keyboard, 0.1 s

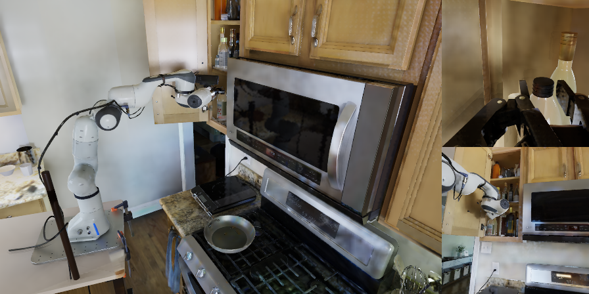R -16 364 1670, 33 1 94, 94 -1 -33, 37. Camera 1078, 0 41 91, 100 0 0

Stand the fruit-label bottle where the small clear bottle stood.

> d1 w3 x1
